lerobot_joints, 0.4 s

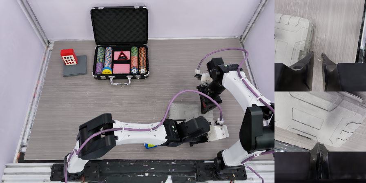R joints 5 91 67 -65 -12 -5, 238 -247 104, 0 21 -98, 20 -96 -21, 0. L joints -79 117 85 -7 -6 12, 132 -225 104, 25 -73 -63, -96 -15 -22, 16. Camera -156 19 971, 49 2 -87, 0 -100 -2
{"right_j1.pos": 5.3, "right_j2.pos": 90.7, "right_j3.pos": 66.6, "right_j4.pos": -64.6, "right_j5.pos": -12.2, "right_j6.pos": -5.4, "right_grip.pos": 0, "left_j1.pos": -78.9, "left_j2.pos": 116.9, "left_j3.pos": 85.0, "left_j4.pos": -7.4, "left_j5.pos": -6.1, "left_j6.pos": 11.8, "left_grip.pos": 17}

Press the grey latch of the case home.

{"right_j1.pos": 5.3, "right_j2.pos": 90.7, "right_j3.pos": 66.6, "right_j4.pos": -64.6, "right_j5.pos": -12.0, "right_j6.pos": -5.4, "right_grip.pos": 0, "left_j1.pos": -79.0, "left_j2.pos": 117.6, "left_j3.pos": 84.4, "left_j4.pos": -12.0, "left_j5.pos": -7.4, "left_j6.pos": 11.9, "left_grip.pos": 17}
